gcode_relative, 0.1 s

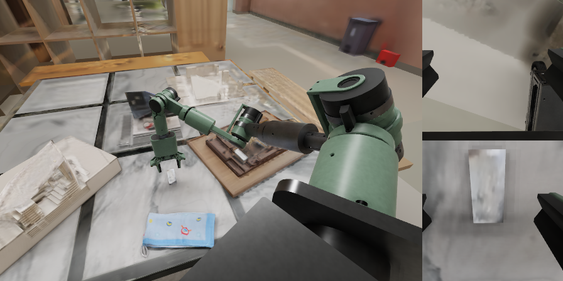R 663 -327 67, 0 0 -100, -44 -90 0, 74. L 496 440 173, 0 -1 -100, -2 -100 1, 75. Base. Head -44 40. Camera 87 -40 757, 55 -53 -65, -69 -72 0

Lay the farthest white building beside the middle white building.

T1 G91 G1 X0.0 Y0.0 Z0.0 A0.0 B0.0 C0.0 S74.7
